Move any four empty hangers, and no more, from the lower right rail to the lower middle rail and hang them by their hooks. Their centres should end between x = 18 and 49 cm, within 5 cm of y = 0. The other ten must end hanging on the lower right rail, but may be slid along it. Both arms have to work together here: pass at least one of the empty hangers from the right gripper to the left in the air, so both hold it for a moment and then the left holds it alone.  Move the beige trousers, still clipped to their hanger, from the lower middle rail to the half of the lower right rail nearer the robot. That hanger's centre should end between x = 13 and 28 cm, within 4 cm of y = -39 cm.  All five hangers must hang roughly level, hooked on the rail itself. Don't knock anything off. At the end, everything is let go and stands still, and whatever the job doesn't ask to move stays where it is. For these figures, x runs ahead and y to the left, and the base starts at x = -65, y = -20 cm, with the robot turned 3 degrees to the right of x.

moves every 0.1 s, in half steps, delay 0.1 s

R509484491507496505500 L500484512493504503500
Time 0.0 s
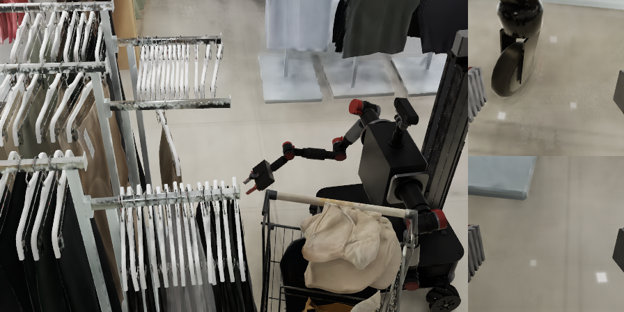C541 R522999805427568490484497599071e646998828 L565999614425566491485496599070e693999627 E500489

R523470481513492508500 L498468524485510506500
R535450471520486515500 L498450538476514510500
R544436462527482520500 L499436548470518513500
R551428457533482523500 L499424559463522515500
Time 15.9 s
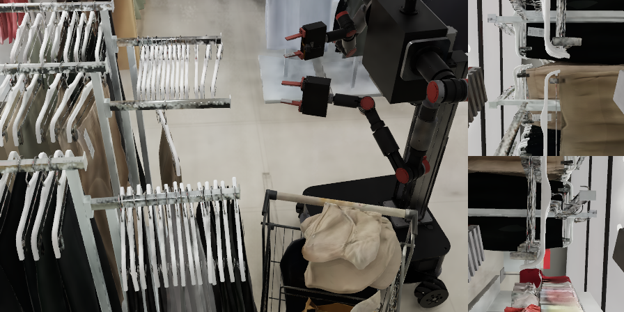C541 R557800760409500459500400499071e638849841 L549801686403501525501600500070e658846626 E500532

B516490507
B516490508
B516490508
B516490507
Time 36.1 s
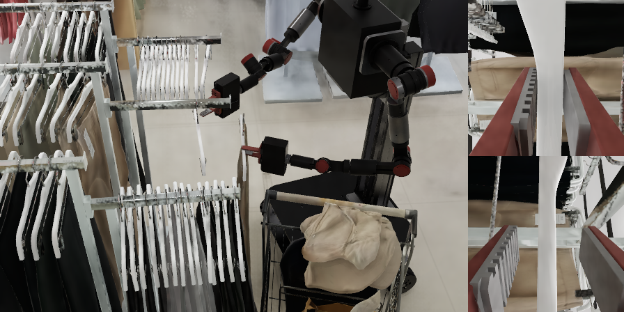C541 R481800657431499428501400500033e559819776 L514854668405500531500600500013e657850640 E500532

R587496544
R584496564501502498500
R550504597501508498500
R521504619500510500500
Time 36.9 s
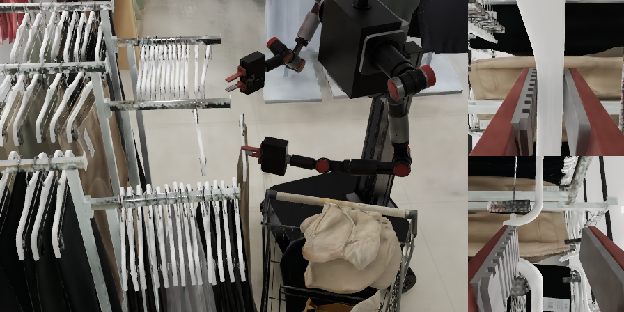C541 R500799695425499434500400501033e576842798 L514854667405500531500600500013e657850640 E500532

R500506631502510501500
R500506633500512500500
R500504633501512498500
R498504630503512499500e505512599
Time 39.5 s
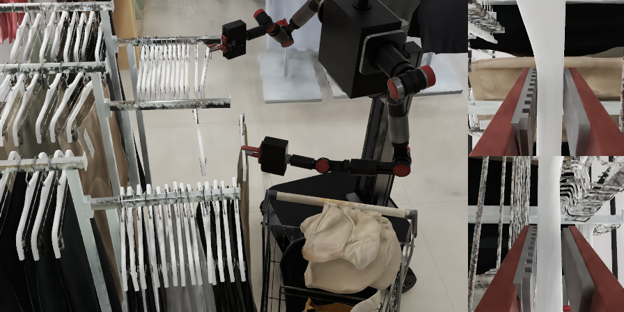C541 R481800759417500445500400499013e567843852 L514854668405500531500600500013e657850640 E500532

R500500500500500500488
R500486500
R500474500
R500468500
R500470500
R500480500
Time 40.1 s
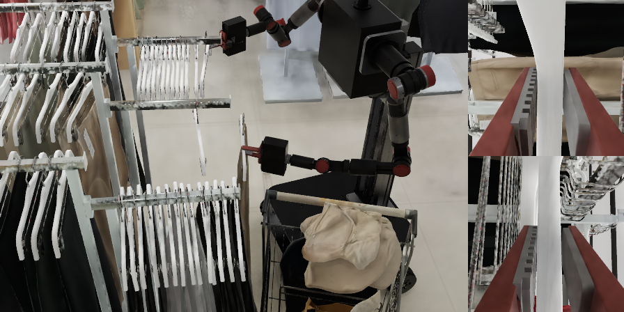C541 R481796760416501445500400499013e564842851 L514854668405500531500600500013e657850640 E500532

R500492500
R500498500
hold
R523500495500494500490
R547500491500488500490
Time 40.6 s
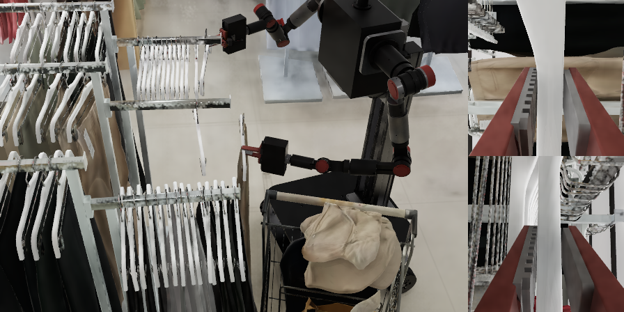C541 R482794759417500444500400499013e563841851 L514854668405500531500600500013e657850640 E500532

R558500496500490500490
R563500502500492500490
R566500505500494500490
R568502506500496500490
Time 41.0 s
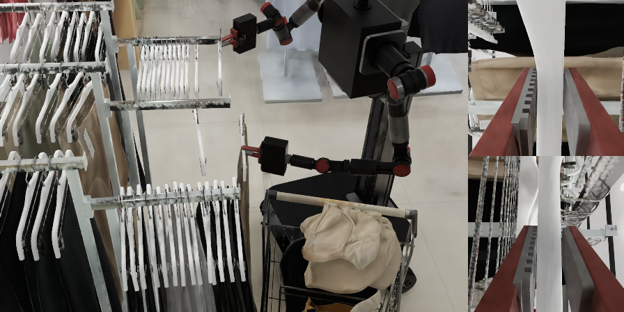C541 R494794758421500438500400500013e567842854 L514854667405500531500600500013e657850640 E500532

R553502473
R538500443500498500490
R521496410498496499490
R509496389
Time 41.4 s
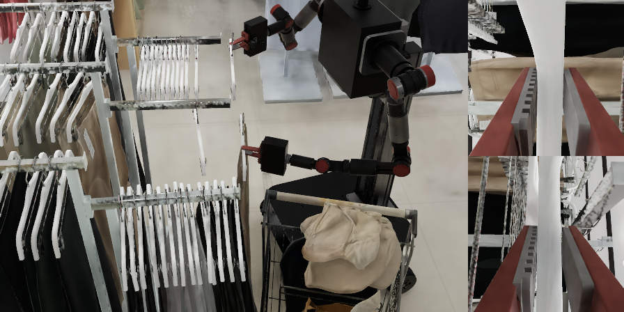C541 R504794751423500437501400499013e571845846 L514854668405500531500600500013e657850640 E500532

R507496378498496499490
R508496376500494500490
R507494378
R509494379498496499490
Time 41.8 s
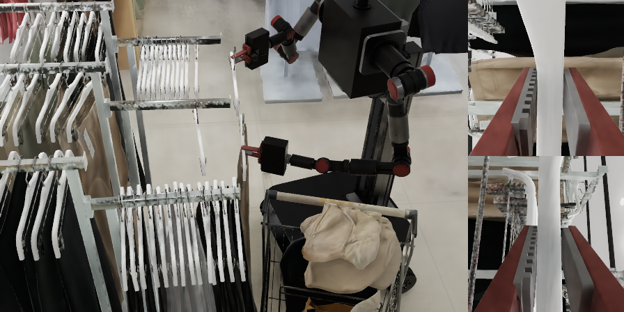C541 R505795726424501435500400499013e570846822 L514854668405500531500600500013e657850640 E500532

R509494377498494499490
R508494376
R509494379499496502490
R509494379
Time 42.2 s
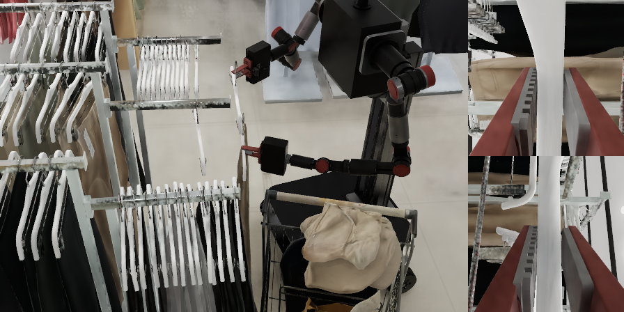C541 R506795700426501433500400499013e572842801 L514854668405500531500600500013e657850640 E500532

R507494378500496500490
R509492377
R508494387499496502490
R509494396e493448439
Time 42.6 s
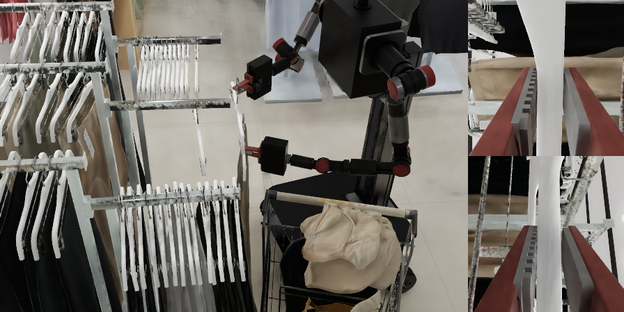C541 R507795674428501431499400499013e573833784 L514854668405500531500600500013e657850640 E500532

R506494420500496500490
R506492439
R502494469
R503494491
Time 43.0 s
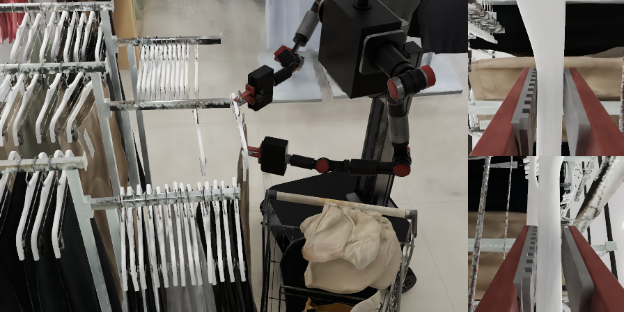C541 R508794658429501429499400499013e572825775 L514854668405500531500600500013e657850640 E500532

hold
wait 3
R483500501497498501490
R466502501
R449502500
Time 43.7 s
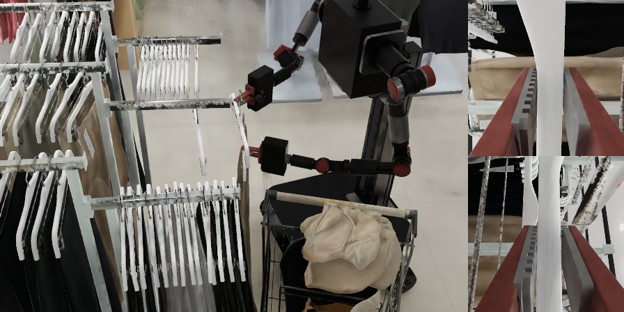C541 R507794658430499429500400501013e570824774 L514854667405500531500600500013e657850640 E500532

R442500497
R435498497
R433498499
R433496499
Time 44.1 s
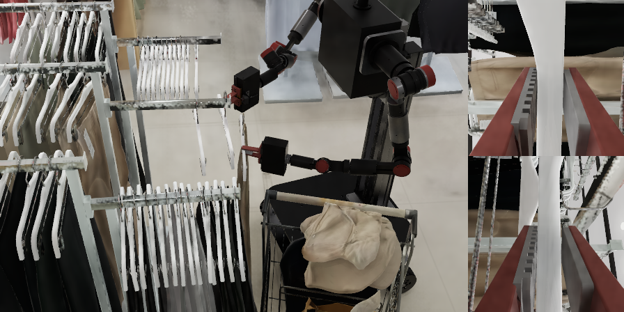C541 R494794657430499428500400501013e563821775 L514854667405500531500600500013e657850640 E500532

R433496499
R444502498
R456510500
R475516500
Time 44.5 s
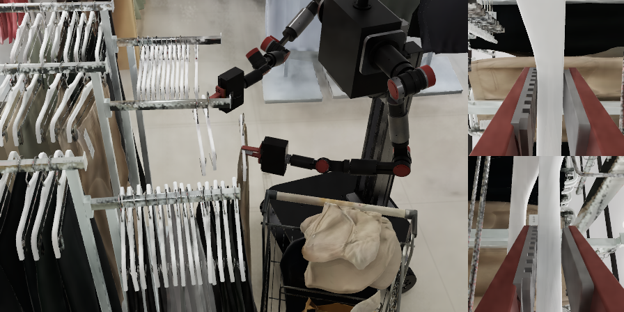C541 R481795657430500429500400500013e555816775 L514854667405500531500600500013e657850640 E500532

R489522503
R497526503
R499526502e522514499
R500516500500498500521e520510496
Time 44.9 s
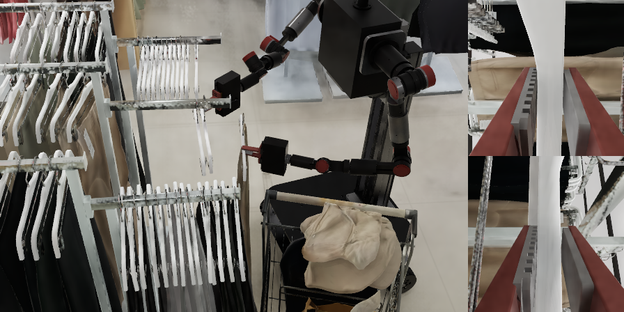C541 R478800657430499429500400501013e555816776 L514854667405500531500600500013e657850640 E500532

R500508500499498497521
R500502500498500499515
hold
hold
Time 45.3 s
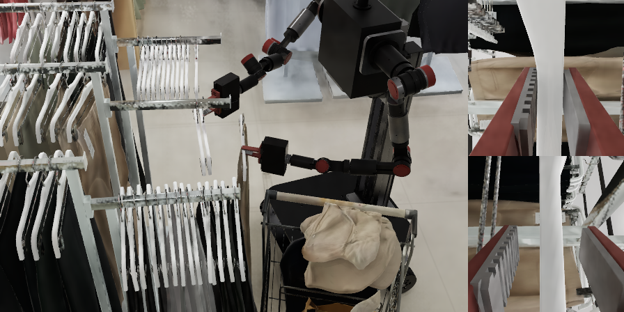C541 R478801658430499428500400502033e558818776 L514854667405500531500600500013e657850640 E500532

hold
hold
R525500502503500499500
R550502502
R563496519
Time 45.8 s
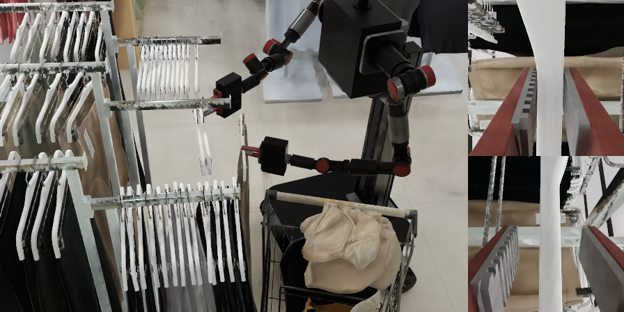C541 R482801658430499428500400501033e559820776 L514854667405500531500600500013e657850640 E500532

R565490539
R545494574500502500500
R520502604502506501500
R503506617503506499500
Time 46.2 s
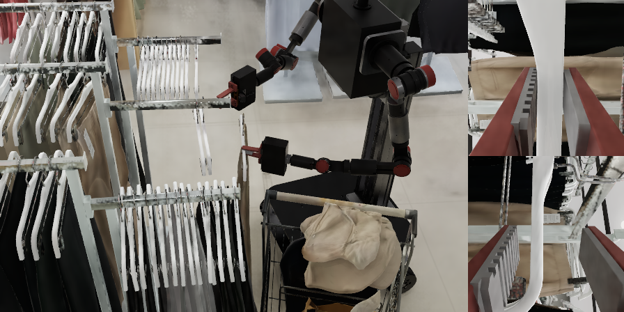C541 R493799669430499429501400501033e566830784 L514854667405500531500600500013e657850640 E500532

R498506620501504498500
R495506623500506500500
R495504623500506500500
R495504623500506500500
